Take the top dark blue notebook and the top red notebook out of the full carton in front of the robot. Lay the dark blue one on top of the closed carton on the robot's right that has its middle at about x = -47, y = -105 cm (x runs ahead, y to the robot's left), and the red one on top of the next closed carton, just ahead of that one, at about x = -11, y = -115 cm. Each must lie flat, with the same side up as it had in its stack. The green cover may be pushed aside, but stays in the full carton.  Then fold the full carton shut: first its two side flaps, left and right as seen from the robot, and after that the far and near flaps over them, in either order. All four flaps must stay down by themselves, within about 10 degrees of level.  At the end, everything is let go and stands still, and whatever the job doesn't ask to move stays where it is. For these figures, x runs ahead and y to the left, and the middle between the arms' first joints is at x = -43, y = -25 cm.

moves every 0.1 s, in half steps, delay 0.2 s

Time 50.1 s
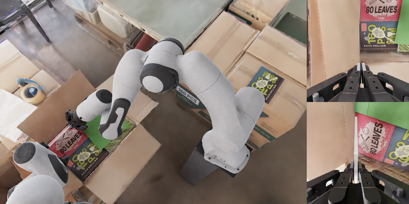C565 R395787349436576488568549445006e506668361 L401768292500600500563500577001e456625231

R532460491
R513482497
R503494500
hold
hold
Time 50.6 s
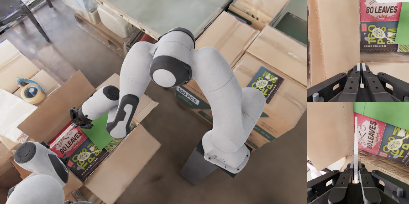C565 R403776347436576488568549445006e513655359 L401769293500600500563500577001e456625231

hold
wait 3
R525496526500500497494 L490500495502514499499
R552492548502502493494 L482500489504526499499
R585484577501502489494 L473502481507534499499
R597478583500502487494 L472504477508540501499
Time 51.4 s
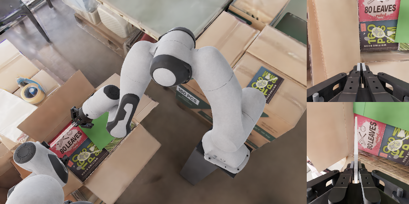C565 R405776350436576489568548444006e515655361 L400769292500600500569500572001e455625231

R600480586498500489494 L473504478510544499499
R600484586498502489494 L470504478510546499499
R599484581498502489494 L470502478510546499499
R599480581500500487494 L472502479510546499499
R600480583500500487494 L472502479510546499499
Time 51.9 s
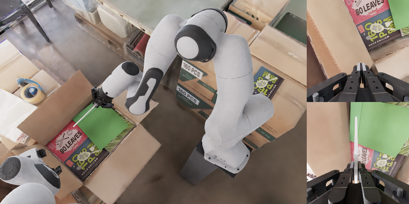C565 R430772374444582490570541442006e537646375 L392769286501600507592496539001e452625229

R600482583500502487494 L469504479510546499499
R599486578499502490494 L470504478509546498499
R596486575499500493494 L472502479509544498499
R600488577499500496494 L470500481510544499499
R604490575499500496494 L470502481510546499499
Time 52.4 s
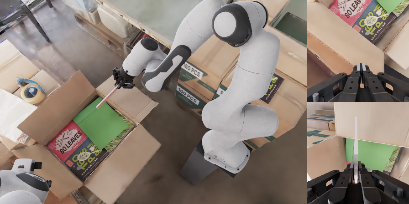C565 R455767397452587492573534440006e566643383 L383770279506599513600495495001e448626228

R604492572 L472504479510546499499
R602492570500498497494 L470502481510546499499
R605494570e590510478 L474500482510540499499
R607494569e584512475 L477500485507536499499
R604496566500498503494 L484500490506530500499
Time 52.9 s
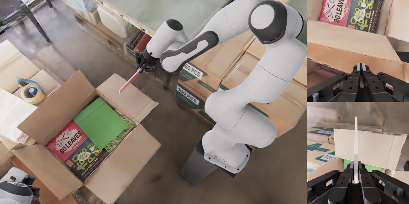C565 R483765418454589493573533440006e594646382 L375771273512598517588498453001e442628226

R604496566 L485500492504524499499
R608500565501498507494 L493500495503512497499
R608500565502496506494
R609502562502496509494 L503500503
R609504559499496508494 L503498503
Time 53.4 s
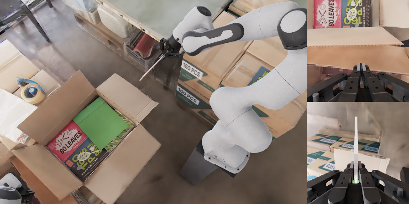C565 R511764438451587494572537441006e616653375 L371771271516597518577499437001e439629225

R609502562501496510494e555540472
R609502562501496510494e543536476
R607502561501496510494
R606504559501496510494
R609506562501496510494
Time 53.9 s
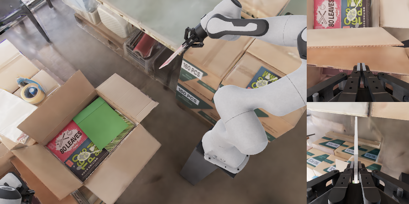C565 R541765455443582495570545444006e632664368 L371771271516597518577499436001e439630225

R609504562501496510494
R607502564501496510494
R610504564501496510494e500534521
R609506562501496510494e492534531
R605502568501496510494
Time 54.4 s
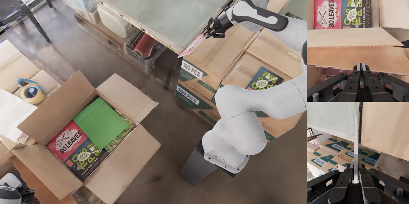C565 R571766473435576496566553446006e639677367 L371771271516597518577499436001e439629225

R601504566498496510494
R606512562498496510494
R583526547501496507494
R558534534500496506494
R531546515
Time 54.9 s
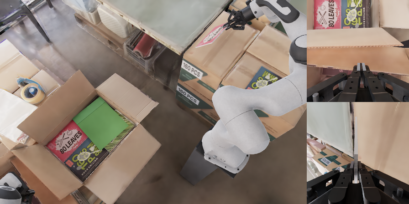C565 R599768489429570496562560449006e636689376 L371771271516597518577499436001e439629225

R525548510500498503494
R511526504
R506504498e495492504
R502492496e498482501
R500494497
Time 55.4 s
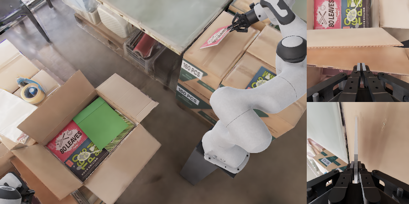C565 R606778493426567496560563450006e631700383 L371771271516597518577499436001e439629225

R499502496
R500504494
R502500496
hold
R499504498
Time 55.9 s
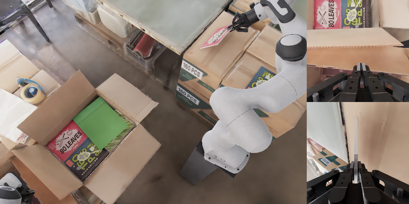C565 R606777493427568495560562450006e630698383 L371771271516597518577499436001e439629225

R502512499
R500512500
R501514502
R500514503
R500512503
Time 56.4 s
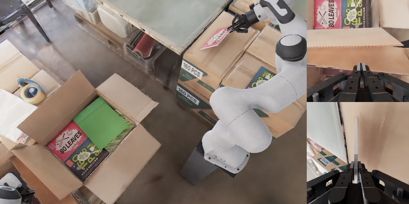C565 R606778492427568495561562450006e630699383 L371771271516597518577499436001e439629225

R500514503
R503514503
R503514503e492496507
R503516503e491494508
R500500500
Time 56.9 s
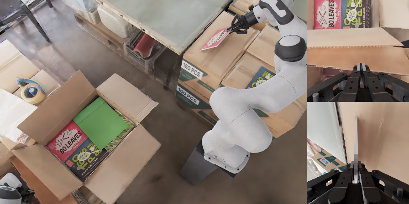C565 R605781492427568495561562450006e630700384 L371771271516597518577499436001e439629225

R500500500500500500494
hold
hold
R505518493500500500540
R508532488500500500540
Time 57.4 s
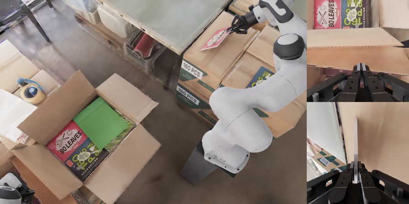C565 R606781492426567495560562450006e629699384 L371771271516597518577499436001e439629225

R517550483500500500540
R520554483501500502534
R520554486500500500525
R518554490500500500517
R519536489502500499508e494506505
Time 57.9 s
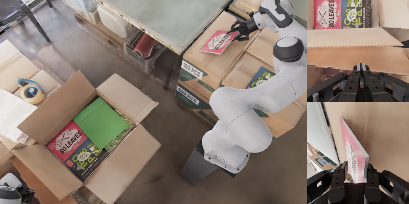C565 R609791488426567495560562450038e630702383 L371771271516597518577499436001e439629225

R524518485e500492500
R533496477
R536492469
R522474470
R506454482
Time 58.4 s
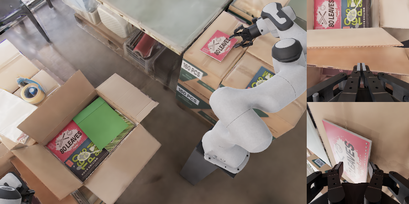C565 R616796484426568495560562450050e631703382 L371771271516597518577499436001e439629225

R491438492
R492442494
R496474493e502470493
R500496497e498488501
R497508503
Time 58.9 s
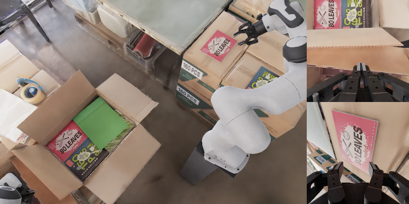C565 R617784480426567495560562450050e635694377 L371771271516597518577499436001e439629225

R498504504
hold
hold
hold
hold
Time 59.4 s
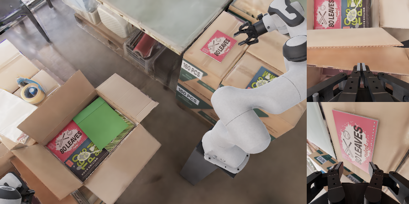C565 R617784480426568495560562450050e636692377 L371771271516597518577499436001e438630225

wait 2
R468492488 L505526503
R435484474 L509550508
R398476458 L509572513
R389470450 L507570515
R382476448496500495500 L505556515
R380482450491500492500e480426489 L505550512500500503499
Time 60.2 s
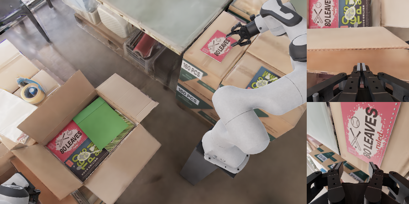C565 R602781474426567494560562450050e636683373 L374782272517597518577499436001e433633228

R379490454487500488500e461428510 L506528513
R379496454483500483500 L510508518
R382502454479498481500 L516482528
R383504453479498481500 L524472534
R386506456479498481500 L538466544497498503499
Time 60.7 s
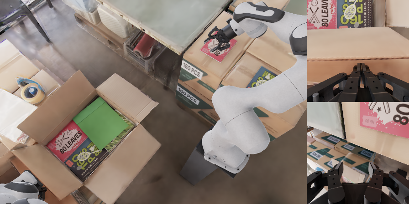C565 R570778461433572485566550444050e629667373 L376789276516597518577500436001e429637232

R386506453477498480500 L543466553494498505499
R384514457479498481500 L549472558492500507499
R385522459480498483500 L549480558492500507499
R387534460480498486500e426508553 L548492556492500507499
R389542463480498489500e426522555 L549500558492500507499
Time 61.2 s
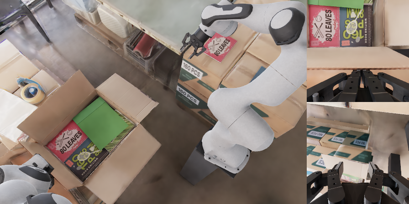C565 R537779449446577467574526438050e613660384 L387781290513598516577500437001e438633235

R392556472481500493500 L549512561492500507499
R394566472482500497500 L547520557492500507499
R405578476483500499500 L543534556492498507499
R408580479484498500500 L540542556492498507499
R409586483486498502500 L537552550494500505499
